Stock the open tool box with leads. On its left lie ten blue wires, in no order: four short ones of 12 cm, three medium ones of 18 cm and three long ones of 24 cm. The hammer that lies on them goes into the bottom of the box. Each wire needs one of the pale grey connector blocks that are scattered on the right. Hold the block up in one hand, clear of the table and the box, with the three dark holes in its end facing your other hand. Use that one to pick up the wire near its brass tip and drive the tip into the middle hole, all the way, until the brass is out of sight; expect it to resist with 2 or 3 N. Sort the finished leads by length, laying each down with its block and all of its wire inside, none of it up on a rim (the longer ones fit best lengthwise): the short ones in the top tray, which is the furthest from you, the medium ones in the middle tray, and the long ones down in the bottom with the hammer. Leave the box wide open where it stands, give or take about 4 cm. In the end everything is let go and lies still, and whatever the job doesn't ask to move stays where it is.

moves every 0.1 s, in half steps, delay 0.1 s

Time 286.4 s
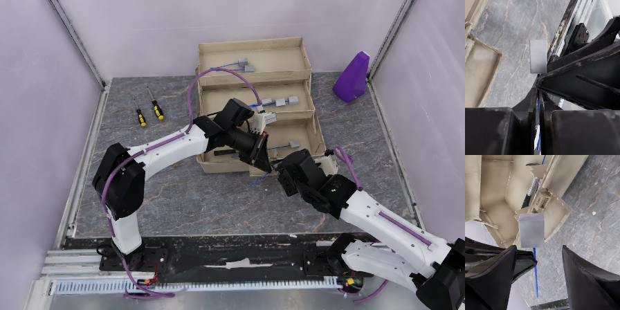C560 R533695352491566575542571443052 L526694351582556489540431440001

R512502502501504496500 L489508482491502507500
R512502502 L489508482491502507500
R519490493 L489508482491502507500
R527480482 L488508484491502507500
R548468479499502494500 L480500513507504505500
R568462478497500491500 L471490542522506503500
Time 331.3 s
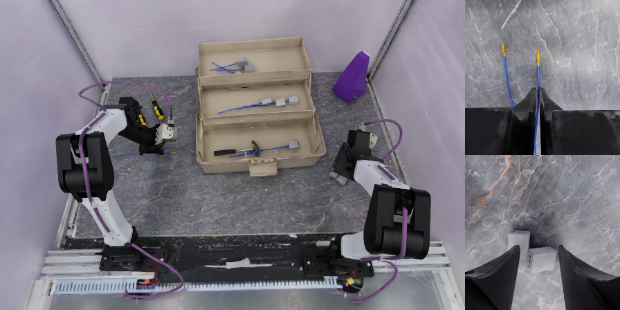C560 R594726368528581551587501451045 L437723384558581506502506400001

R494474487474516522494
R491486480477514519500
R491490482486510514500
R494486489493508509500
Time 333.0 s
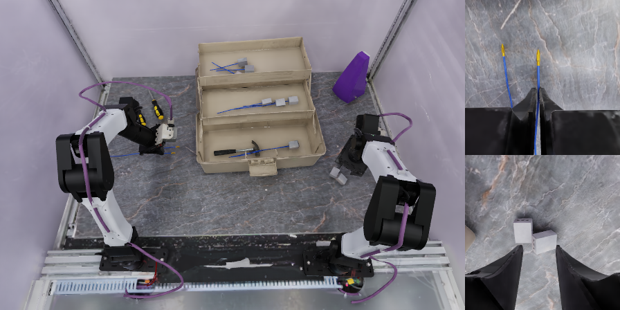C560 R594721366522590538582504443038 L437723384558581506502506400001

R500494498499456504500
R498494498499446504500
R496492499499440504500
R492492501502436502500
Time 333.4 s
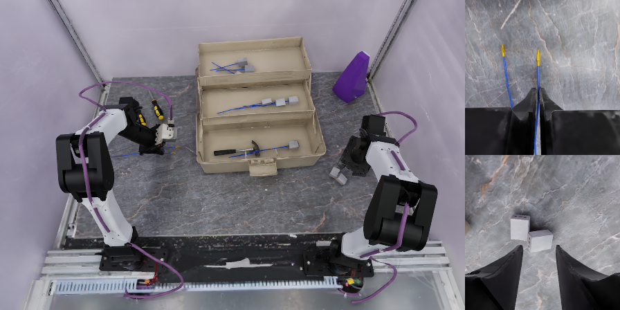C560 R595721365514591539589506455038 L437723384558581506502506400001

R492492501506434503500
R490496498506434503500
R490498497508434503500
R489498494510434503500
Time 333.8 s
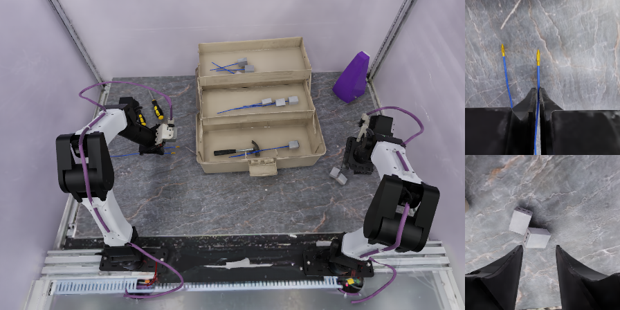C560 R594721365501591542597508479038 L437723384558581506502506400001

R487500494511434506500
R485502492511434506500
R481504489513434506500
R480506487515434506500
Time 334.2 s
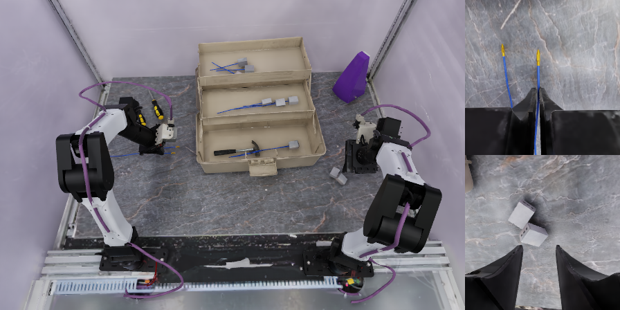C560 R594720364488589545599511505038 L437723384558581506502506400001

R478510484515434506500
R476512482517436507500
R473516480519436509500
R471518475519436509500
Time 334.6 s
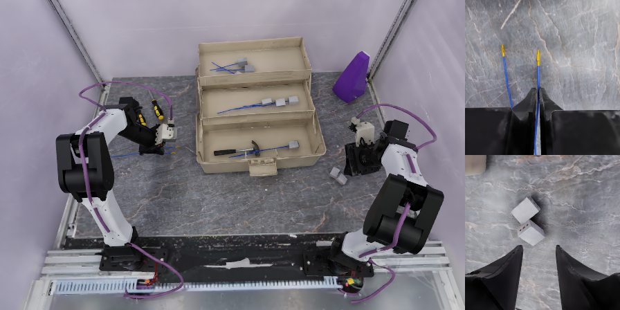C560 R594719364476585547595510530038 L437723384558581506502506400001

R468520473521438511500
R466520472521438511500
R467516479524440512500
R468510483529440510500
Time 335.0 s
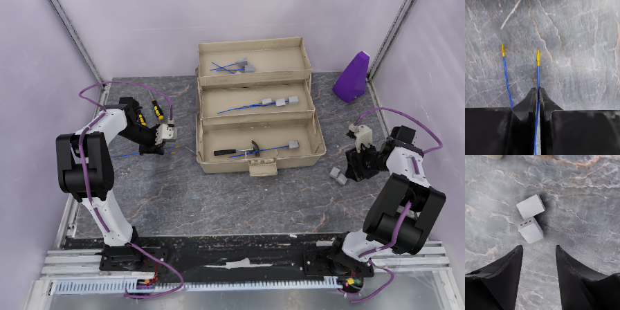C560 R594720362464580548585507553038 L437723384558581506502506400001

R470506487533442509500
R471502490535444509500
R471500491535446509500
R471498493535448509500
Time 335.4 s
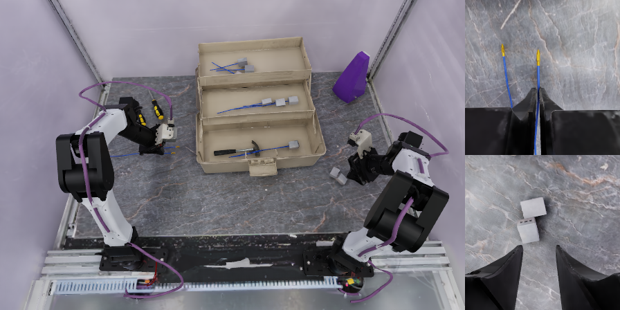C560 R594719362453573549570498571038 L437723384558581506502506400001

R471498493527460508500
R472494498519472509500
R474494498513482508500
R476494498509488509500
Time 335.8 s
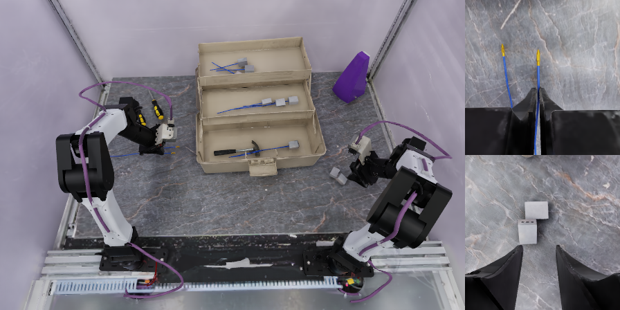C560 R594720362445568548558490581038 L437723384558581506502506400001

R478496499507492509500
R478496497504494511500
R480498497503496509500
R484500496501496506500
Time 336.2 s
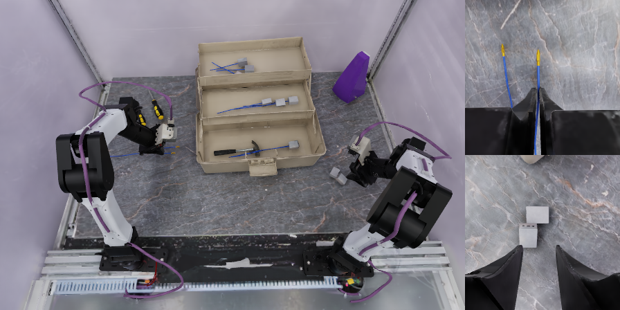C560 R592719362443566549556488582038 L437723384558581506502506400001

R489504494
R493506493
R495506493
R497506493
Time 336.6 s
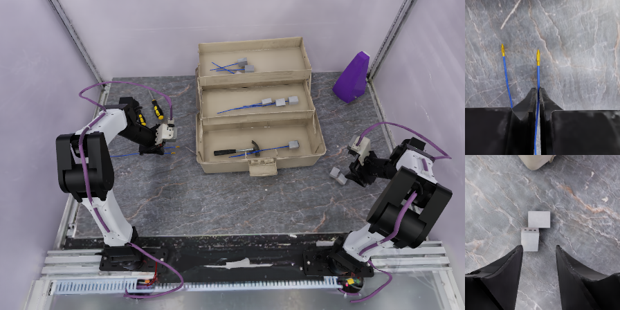C560 R591718362441564549555488583038 L437723384558581506502506400001

R497506495
R499504496
hold
hold
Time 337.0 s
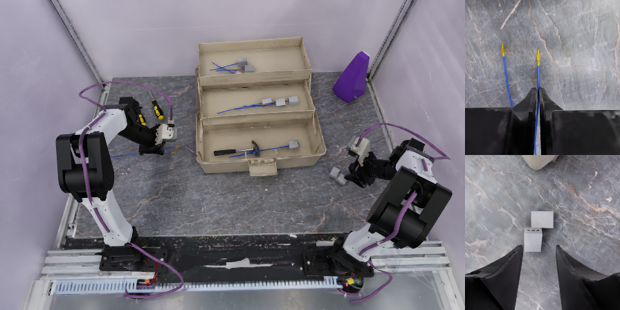C560 R591719361440564548555489583038 L437723384558581506502506400001

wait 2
R498510500497500504500
R496520499497500506500
R492528499497500510500
R490532500498500510500
R495518505501500506500
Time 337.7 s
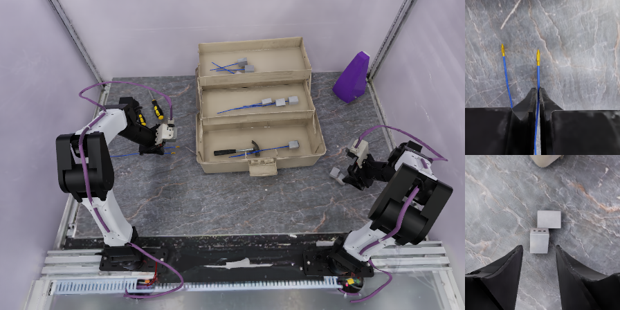C560 R589722360438564545555495583038 L437723384558581506502506400001

R498506510
R504498513508500501500
R504496513508500499500
R504496513506500499500
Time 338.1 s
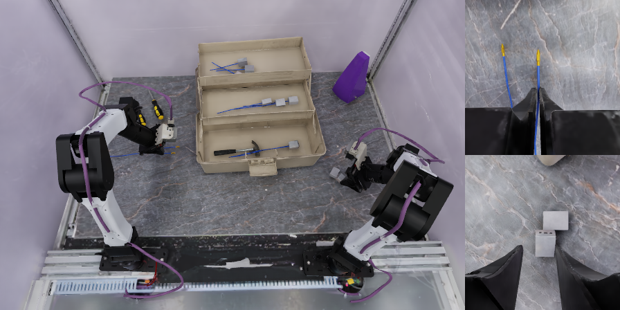C560 R588724359436563544555497583038 L437723384558581506502506400001

R502498510
R503502509
R503506507502500502500
R501522504497500504500
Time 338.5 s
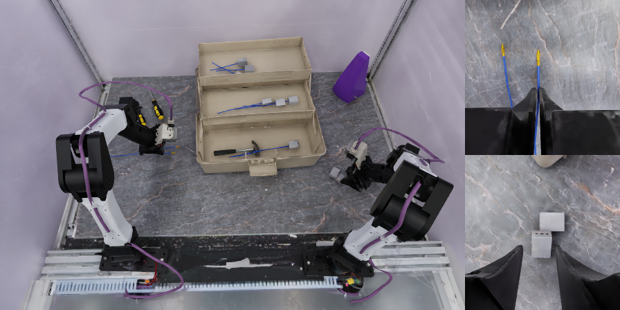C560 R589724360437562546555495583038 L437723384558581506502506400001

R500536502493500507500
R500538502493500505500
R502536502495500503500
R502522502
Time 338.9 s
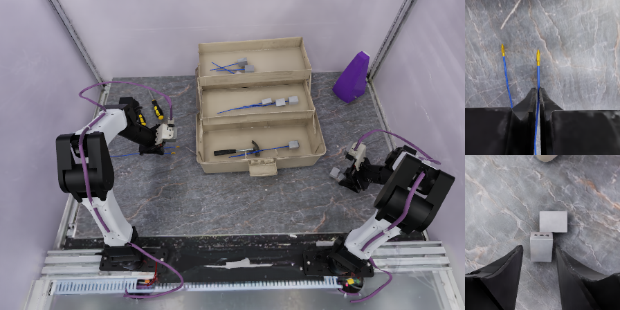C560 R589729361435562544556500583038 L437723384558581506502506400001

R502512502
R502504502500500500462
R500502502500500500462
R500502500498500502476
